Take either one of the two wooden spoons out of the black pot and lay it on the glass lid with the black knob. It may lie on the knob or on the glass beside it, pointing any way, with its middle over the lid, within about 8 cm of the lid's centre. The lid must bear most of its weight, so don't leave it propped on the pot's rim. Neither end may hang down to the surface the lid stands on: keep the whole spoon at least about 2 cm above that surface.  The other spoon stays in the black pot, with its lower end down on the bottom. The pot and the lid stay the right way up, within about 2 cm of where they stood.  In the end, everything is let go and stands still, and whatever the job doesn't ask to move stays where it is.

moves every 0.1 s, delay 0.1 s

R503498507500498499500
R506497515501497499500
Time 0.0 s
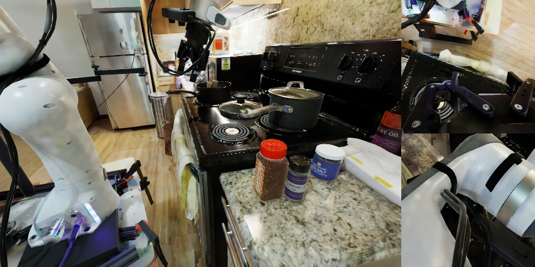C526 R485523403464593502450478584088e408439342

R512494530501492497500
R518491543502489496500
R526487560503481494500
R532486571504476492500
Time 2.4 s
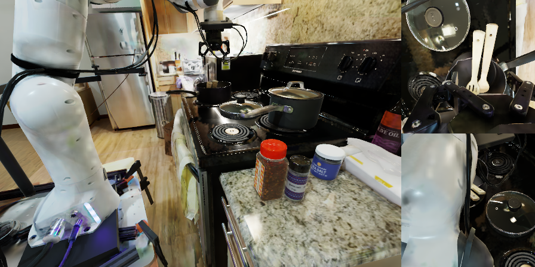C526 R516521481500600501400500502088e446456383

hold
hold
hold
hold
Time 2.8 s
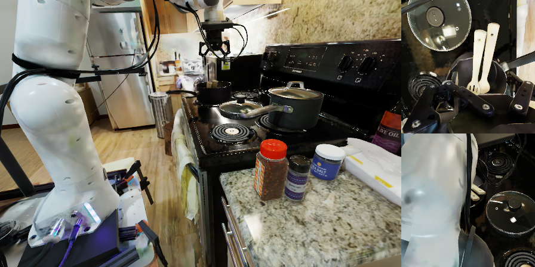C526 R517521482500600500400500501088e447457384

hold
hold
R499504504500500500460
R499508509500500500460
R499516519500500500460
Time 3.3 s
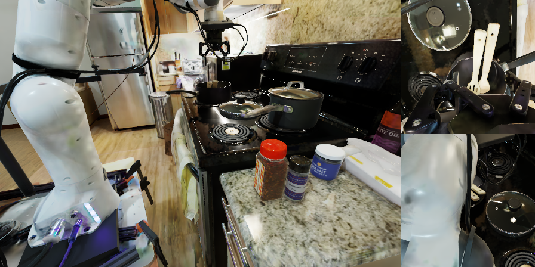C526 R517522482500600500400500501080e447458385

R500524528500500500460
R501535535500501500465
R502542540501502500475
R503549537501503499485
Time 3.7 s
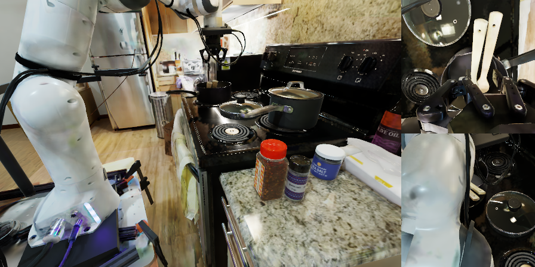C526 R516528488499600499400499499039e449462389

R505553533502504499495
R505549524502504499500
R505543516502504499500
R505531510502504499500
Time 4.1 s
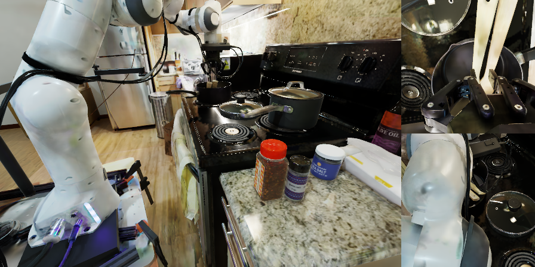C526 R516544495499600498400499499029e452469395

R504522506502504498500
R502517503502504498500
R501515501502503498500
R500515500501503499500
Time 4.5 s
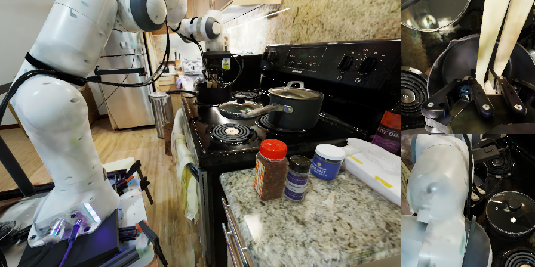C526 R517551497499600499400499499029e454472397

R500516499501503499500
R500513499501503499500
R500509499501503498500
R500506498501503498500
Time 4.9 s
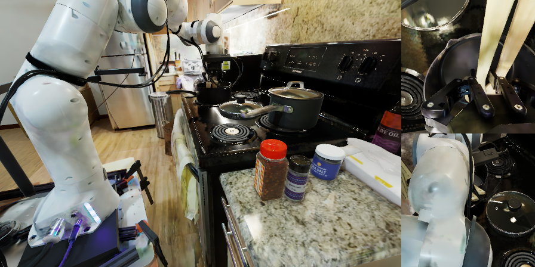C526 R517554498499600499400499499029e454473397

R500504498501503498500
R500503498501504499500
R499503498501504499500
R499502498501503499500
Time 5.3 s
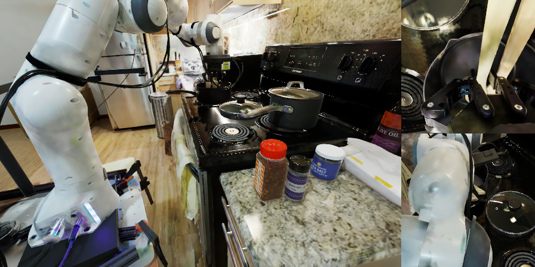C526 R517555498499600499400499500029e454473397

R499501497
R499499496
R499497496
R499497497
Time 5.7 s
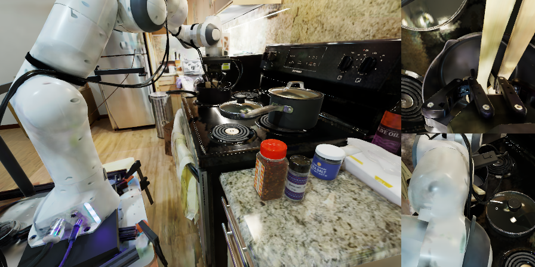C526 R517556498500600500400500502029e454472397

R499498499
hold
hold
hold
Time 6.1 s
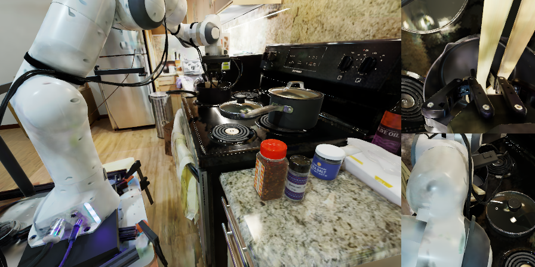C526 R517555497500600500400500502029e453471396

hold
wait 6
R501500502500500500471
R501500502500500500471
R501500502500500500475
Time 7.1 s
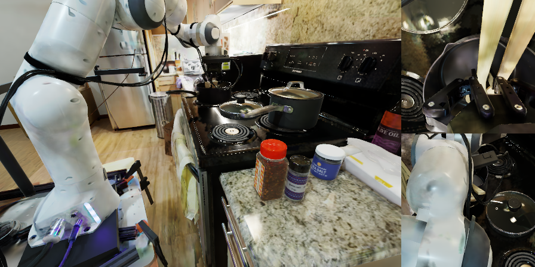C526 R517555497500600500400500502023e453471396

R501500502500500500480
R501500502500500500480
R501499502500500500480
R501494499
R501488495
R502477489
R503466482
R507455468503500501490
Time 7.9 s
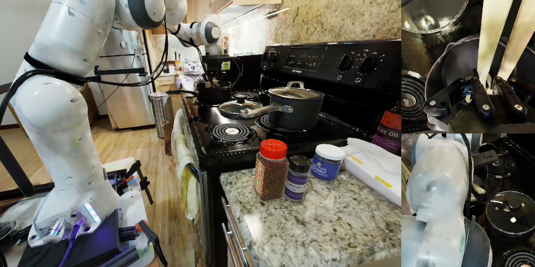C526 R517553497501600500400501502020e453470395

R511448456506499501490
R518454442513499502490
R522462433520498502490
R524478429524498502490
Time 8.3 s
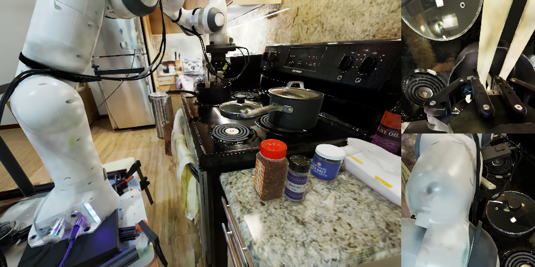C526 R525540490502600509400501504020e452463388

R523490426525498501490
R522503426524498500490
R522510428523498499490
R519516435516498499490
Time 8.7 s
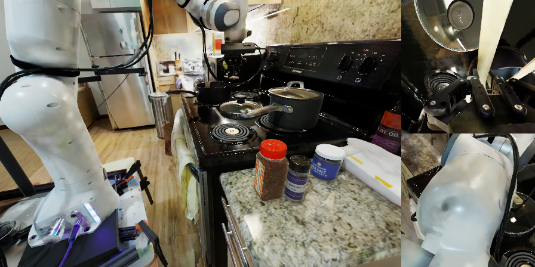C526 R538536472500594535400499503020e449453373

R517519441509498498490
R510521457504498498490
R505521471
R498519483
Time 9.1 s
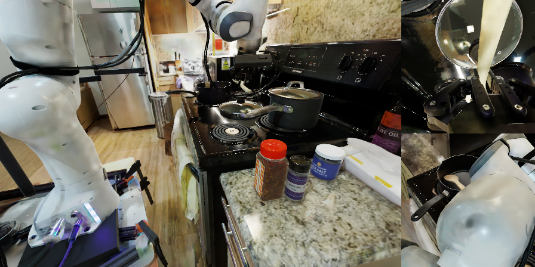C526 R546543456501590543400499503020e449450366

R495518491
R494517495
R494515496
R495510497
